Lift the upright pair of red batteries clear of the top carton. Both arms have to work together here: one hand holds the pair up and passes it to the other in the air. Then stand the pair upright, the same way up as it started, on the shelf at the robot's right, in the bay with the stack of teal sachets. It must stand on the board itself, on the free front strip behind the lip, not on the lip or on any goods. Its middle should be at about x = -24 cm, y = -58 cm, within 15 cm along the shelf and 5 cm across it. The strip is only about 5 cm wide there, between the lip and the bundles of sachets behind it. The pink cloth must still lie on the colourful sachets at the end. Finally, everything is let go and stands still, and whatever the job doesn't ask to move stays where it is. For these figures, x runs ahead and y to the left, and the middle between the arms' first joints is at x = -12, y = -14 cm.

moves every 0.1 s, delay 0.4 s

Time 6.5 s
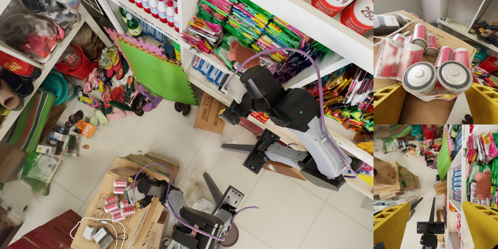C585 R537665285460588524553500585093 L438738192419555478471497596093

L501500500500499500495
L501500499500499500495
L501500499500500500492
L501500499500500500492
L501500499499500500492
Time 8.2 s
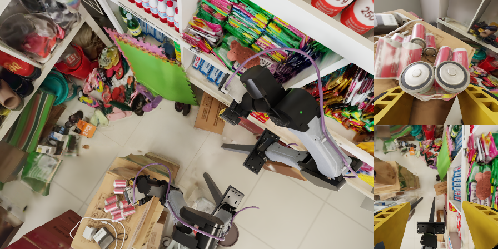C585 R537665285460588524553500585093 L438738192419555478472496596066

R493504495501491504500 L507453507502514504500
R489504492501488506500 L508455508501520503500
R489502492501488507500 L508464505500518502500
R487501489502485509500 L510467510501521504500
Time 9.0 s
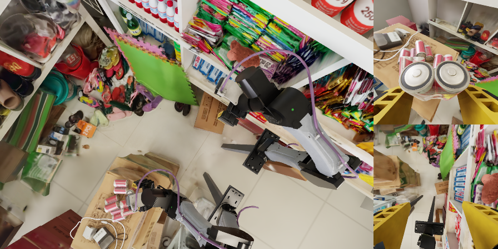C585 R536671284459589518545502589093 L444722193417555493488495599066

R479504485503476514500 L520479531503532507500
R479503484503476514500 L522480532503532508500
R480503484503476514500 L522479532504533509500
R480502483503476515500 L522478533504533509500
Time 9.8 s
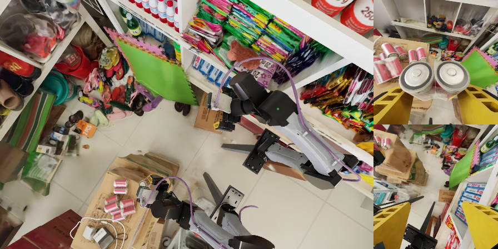C585 R528681277445584499510507599093 L457719204425556535536491593066

R479507482499475512500 L528479532505534509500
R480508480499475512500 L529478532506534510500
R480508479498475512500 L528476532506534510500
R481507478498475512500 L528476531507534510500
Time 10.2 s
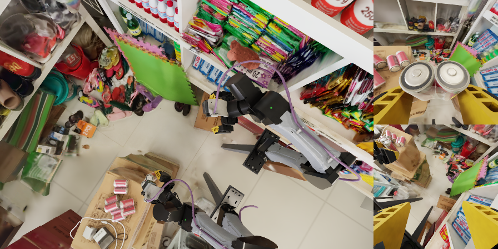C585 R524684274439578489489506599093 L464718211436553556560489579066

R482506478497475512500 L528475532507535510500
R483505478496475511500 L527474533507535510500
R484504477496475511500 L527476532507535509500
R484502477495475511500 L530478533507536507500
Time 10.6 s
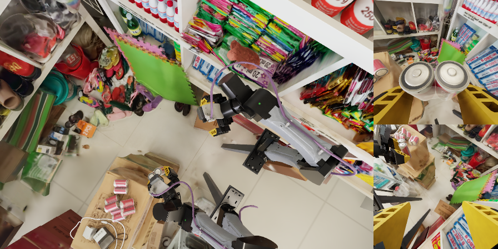C585 R519688270438574476468504595093 L472717218453550572579488560066

R485497477495475511500 L532480532508536506500
R485492477494476511500 L534481531508536505500
R487490476493476510500 L535482529508535505500
R490490475492477508500 L536482529508535504500
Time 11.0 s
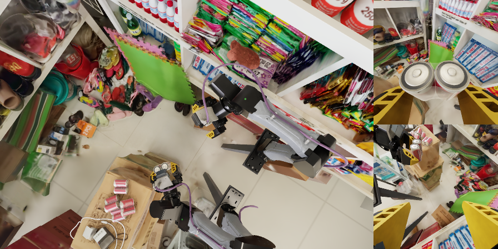C585 R514694266441570461448504585093 L478715225472547584593491536066

R492491476491479507500 L537482528509534503500
R495490477491482505500 L538483527509534502500
R497489478491484504500 L538484526509533501500
R499488482491489503500 L531484518509525499500
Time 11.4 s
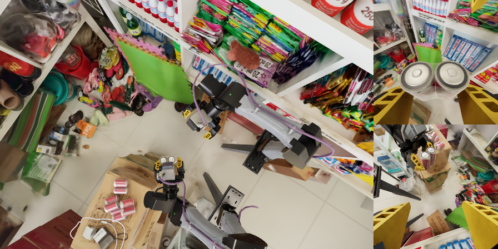C585 R509696263446566448430500572093 L485714233496546589600494507066

R501488484492493502500 L529484515509523498500
R503488486492496501500 L527484514509520497500
R503488488492498501500 L526484516509520496500
R502488488492498501500 L525483514509517495500
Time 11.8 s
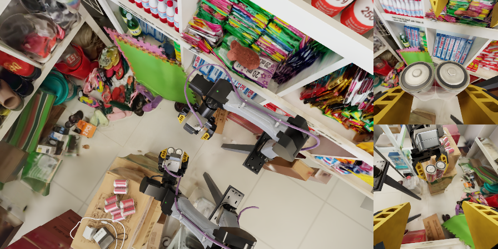C585 R506697260453563438419498559093 L492714241520546586598498478066

R502488489492499500500 L522482511509514495500
R502489490493499500500 L520482509509512494500
R501492493494499499500 L518481510509511494500
R501496495496500499500 L518482510508511493500
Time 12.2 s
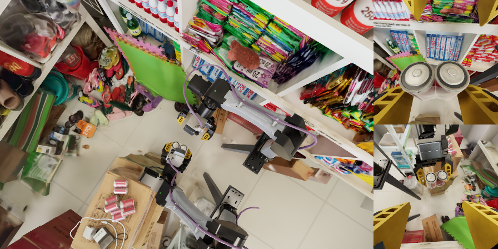C585 R506697259455563436417497556093 L496714246534546582592501461066

R501499498 L518482510508510493500
L517481510508510492500
R501502500 L516481507507507492500
R501502500 L513481505507505491500
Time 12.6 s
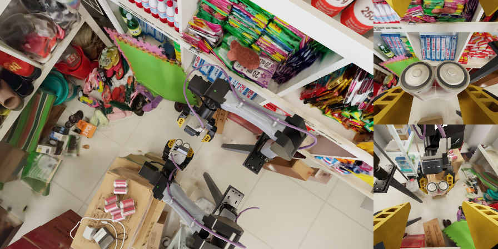C585 R506694257455558432417500555093 L499715248541546578588503452066

R501502500 L512481503507503491500
R501502500 L511481503507503491500
R501502501 L510481504507502491500
R501502501 L510481504507502491500
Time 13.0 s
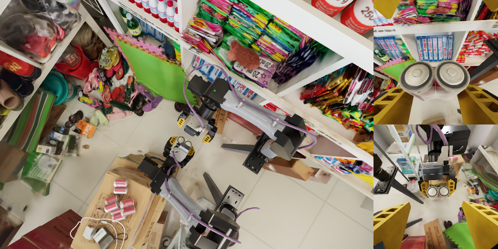C585 R506693256455558432417501555093 L500715250546547575584504446066

R500502500 L509482504507502492500
R500502500 L508485503506501493500
R500502500 L506489502504501495500
R501502500 L504494501503500496500
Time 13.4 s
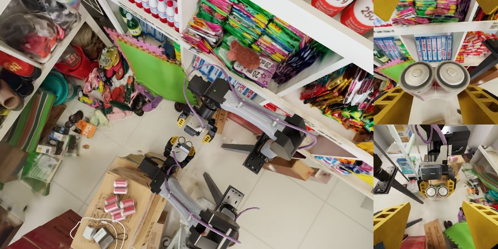C585 R506693256455558432417501555093 L501714250548545575583504445066

R500502500 L502496501
hold
hold
hold
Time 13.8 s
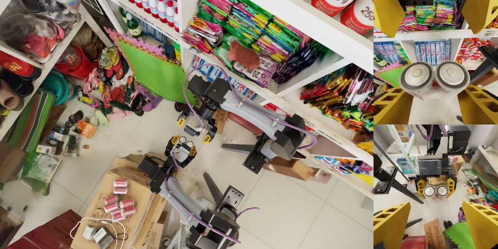C585 R506693256455558432417501555093 L503711250551540576583501444066

hold
R495507494503499503500
R491512488504499504500
R491511488504499505500
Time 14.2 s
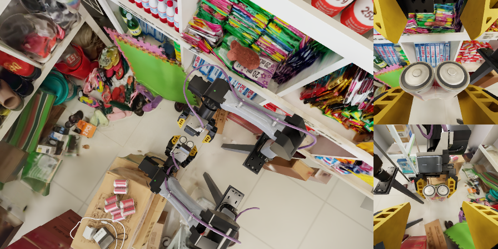C585 R506694256455558431417502556093 L503710251552537577583501444066

R489504491506500507500
R488499495507502509500
R489498494507501508500
R490498496506501508500
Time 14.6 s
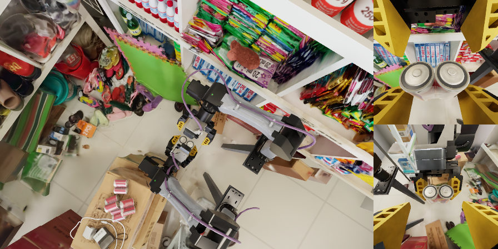C585 R506698253458558430416504554093 L503710251552537577583501444066

R491496500505501507500
R493496501505502506500
R493495500505501506500
R493495497505501506500
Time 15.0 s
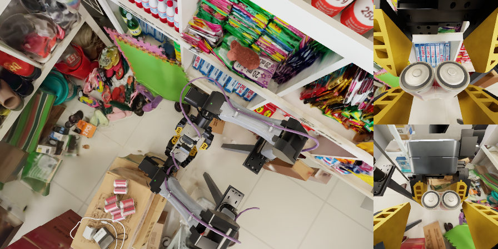C585 R504702249456558431416499554093 L503710251552537577583501444066

R492496497505500506500
R493496498505501506500
R494494501505501506500
R495494501504500505500
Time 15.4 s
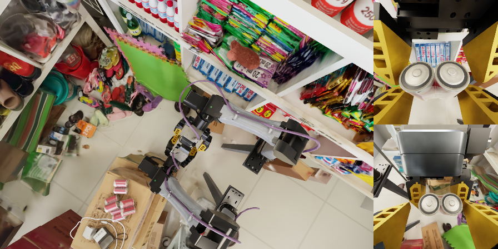C585 R502703248454558432416497554093 L503710251551537577583502444066

R495493501504500505500
R496493501504500504500
R496493501504499504500
R497494501503499504500
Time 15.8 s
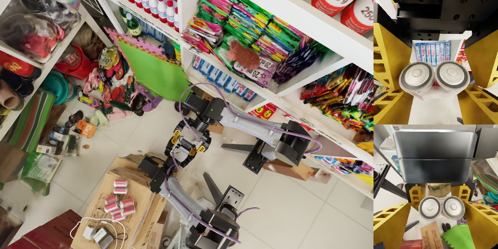C585 R502704247453558433417496555093 L503710251551538577583502444066

R498495502502500503500 L501498500
R498496502502500503500
R499497501
hold
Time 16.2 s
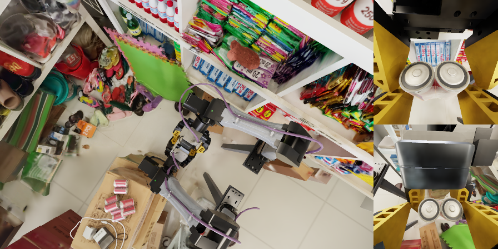C585 R501703246453558434416494555093 L503710251551539577583502444066

hold
hold
hold
R501500500500500499460
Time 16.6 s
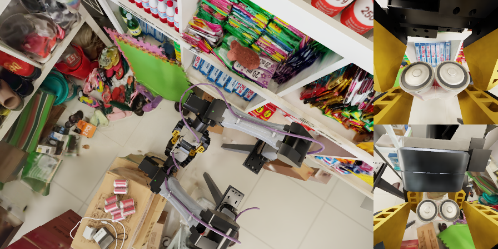C585 R500702247451558435417490554093 L503710251551538577583502444066

R501500500500500499460
R501500500499500499460
R501500500499500499460
R501500500499500499460
R501500500499500499460
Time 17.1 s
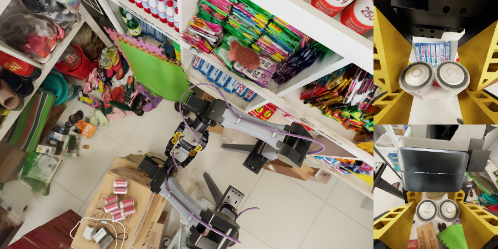C585 R500702247451558435417490554071 L503710251551538577583501444066

L500500500500500500527
L500500500500500501527
L499501499499500501516
L499502499
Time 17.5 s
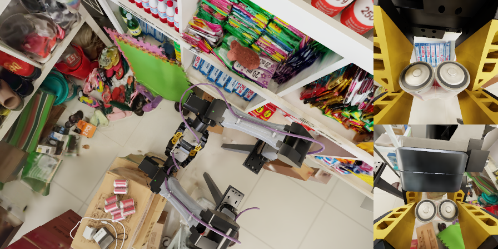C585 R500702247451558436417490554067 L503710251551538577583501444066

R499498500 L499502499
R498498500 L499502499
R498498500 L494500493
R498498499 L490499486
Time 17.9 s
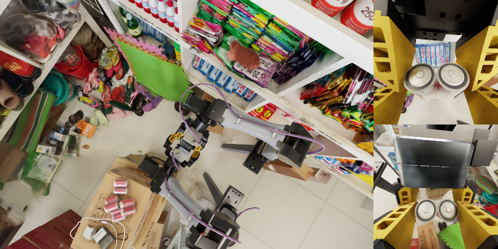C585 R501703247451559436417491555067 L504709251552536577583501444092

R505495508 L482494476498499502500
R512492517 L473493468498497503500
R522489526499505501490 L471493465495492503500
R529489529499510500490 L473497465491489501500
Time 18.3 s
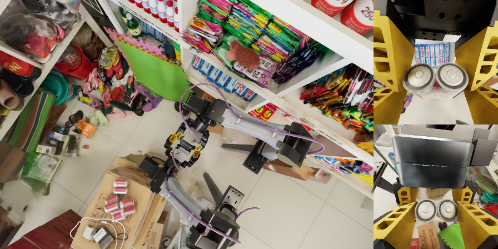C585 R501703247452559436417491555067 L504709250553536577583500444092

R526491518498509499490 L483501473491491501500
R528490509498512499490 L482495476490488503500
R529492506497517498490 L480491477489484503500
R532494507496522497490 L478493477488481502500
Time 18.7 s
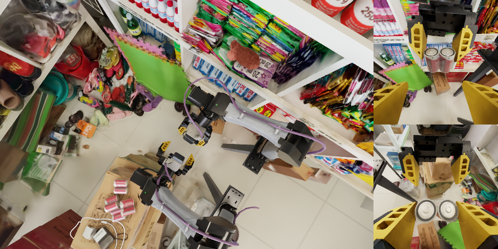C585 R504701254449559438419491558067 L496704242546537581587502450092

R529493515497526497490 L476498478488480501500
R526494518498527497490 L478504482488483500500
R525497520499528497490 L479507485490485500500
R526499520499528496490 L483509489492490500500
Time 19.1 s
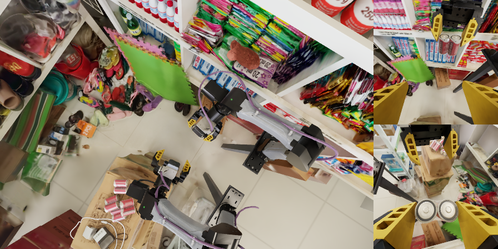C585 R513699258442559444428493569067 L491700236534543583592502461092

R526500521499528496490 L487509492494493501500
R526500521499529496490 L490509494495496501500
R527501521499529496490 L490509495496497502500
R528501521499529496490 L491508495497497503500
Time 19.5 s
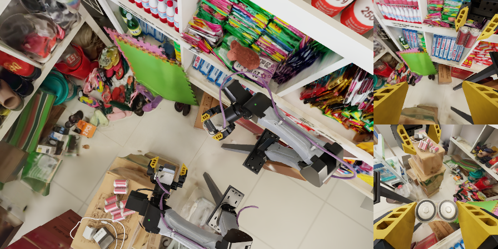C585 R523696262430559460448497585067 L487697231522549584597499475092

R528501522500529496490 L491508495497497503500
R530502521499529496490 L492507496497498502500
R531504519498529496490 L495505497
R533505518497529495490 L497503499
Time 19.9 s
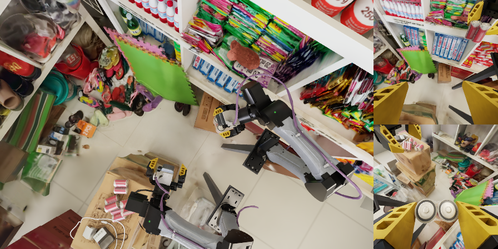C585 R532694267424561479473500596067 L486697231521551583597497478092

R533506516497529495490 L498502500
R534506516497529495490
R535506515497529496490
R536506515497529496490
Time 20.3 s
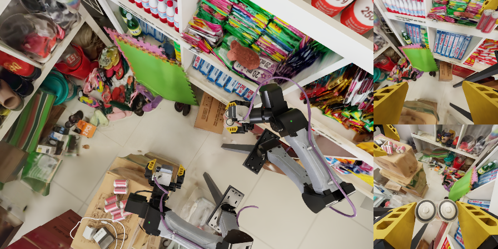C585 R541692273422562501501500600067 L484699229518554583598499480092

R536507514497529496490
R537508512497529496490
R537508511498529496490
R538508509498529497490
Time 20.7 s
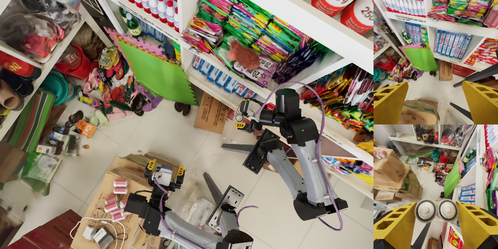C585 R552691277426564522529501596067 L484699229518554582598499480092

R538508508498528497490
R539508506497528497490
R539509505497528497490
R539509503497528497490
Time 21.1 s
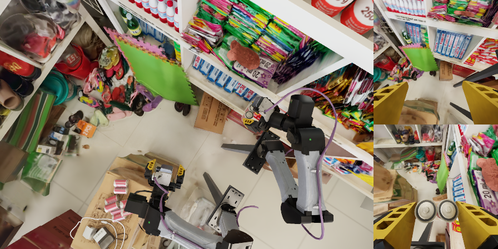C585 R562691280436565541555501584067 L484699229518554582598499480092

R539508501498528497490
R540508500497527497490
R540509498497527497490
R540509496497526496490
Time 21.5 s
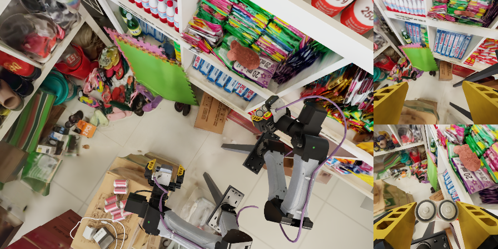C585 R574691281451567556577502564067 L484699229518554582598498480092

R539508495498525495490
R540508494498524495490
R541508493497524495490
R542508492497524495490
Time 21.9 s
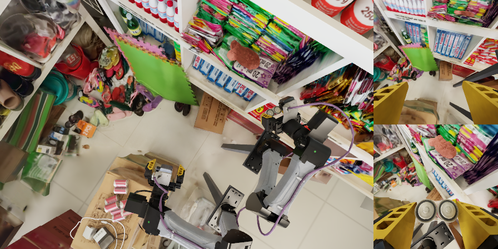C585 R586693281469569566593505538067 L484699229518554582598498480092

R543509492497523495490
R546510492496524496490
R549512492495524497490
R553513493495523496490
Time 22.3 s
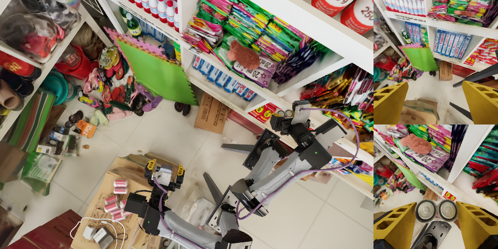C585 R597694279490570570599505509067 L484699229518554582598498480092

R558513493495524495490
R550510495496520495490
R551509494497519494490
R553509494497518494490
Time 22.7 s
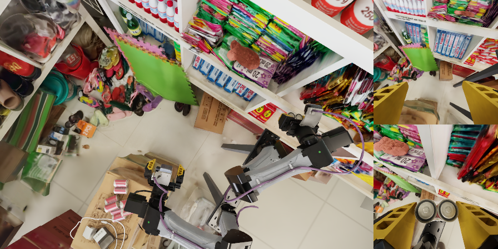C585 R608695276507573568599505485067 L484699229518554582598499480092

R554510493497518495490
R548509495497515494490
R543507495498513493490
R538505495498512493490
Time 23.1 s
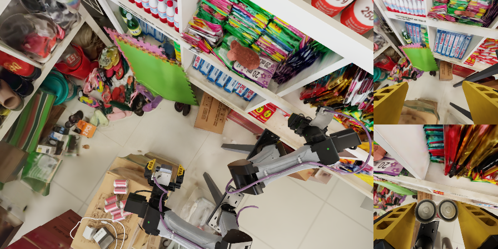C585 R620698274517575563594506467067 L484699229518554582598499480092

R535505494498511494490
R532505495498510494490
R529503495498509494490
R527502495498508493490
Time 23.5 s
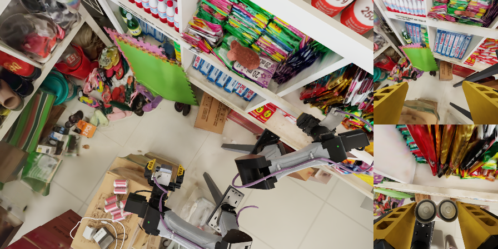C585 R630700273523577559590506457067 L484699229518554582598499480092

R526502495498508493490
R526501495498508493490
R526502495498508493490
R523501495498507494490
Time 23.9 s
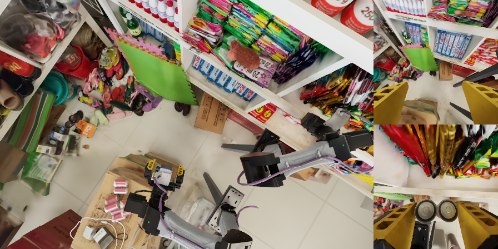C585 R635702273525578557588507452067 L484699229518554582598499480092

R520500496498507493490
R518499496499506493490
R517499496499505493490
R516499496499505493490
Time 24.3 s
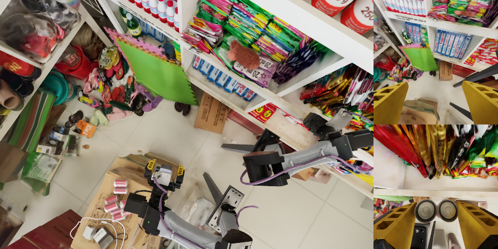C585 R637703272527579556586506450067 L484699229518554582598499480092

R515499497499505494490
R513499497499504494490
R510499498499503496490
R507499499499502497490
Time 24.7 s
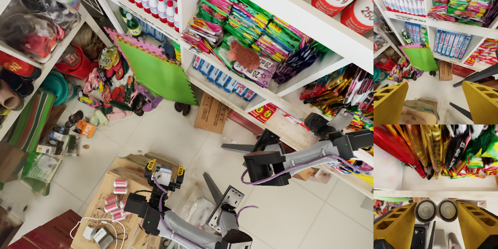C585 R639703272528579555585506448067 L484699229518554582598498480092

R505499499
R502499500
hold
hold
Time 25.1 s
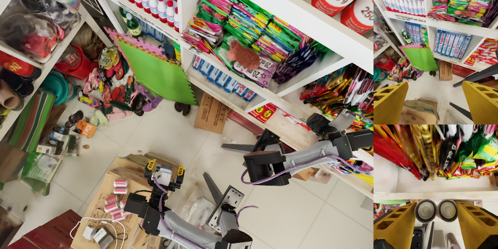C585 R641703271533578553584502445067 L484699229518554582598498480092

hold
R504500508504498498490
R509500516508498495490
R514500523512497493490
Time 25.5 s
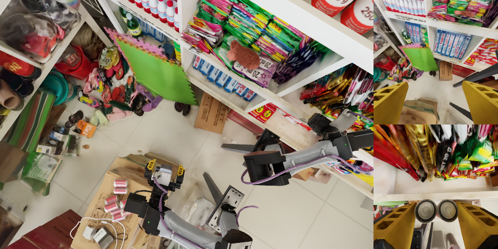C585 R642703271535578552583500444067 L484699229518554582598498480092

R516497530515496491490
R519494533517495490490
R521493534518495489490
R518500528515496491490
R513507522512497492490
